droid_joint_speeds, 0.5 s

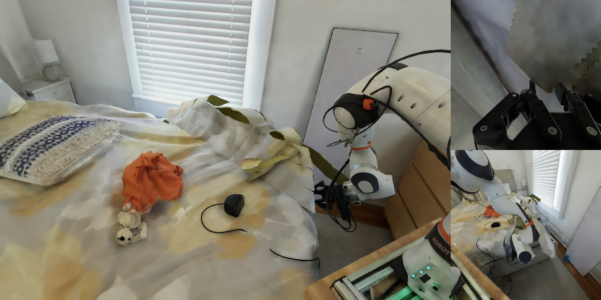R joints 12 72 -30 -120 135 104 -59, 496 -73 -91, 62 48 -61, 63 16 76, 36. Camera -68 646 712, 75 -35 -56, -40 -91 4

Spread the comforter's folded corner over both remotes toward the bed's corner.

[0.00, 0.00, 0.00, -0.01, 0.01, 0.00, -0.01, 0.59]
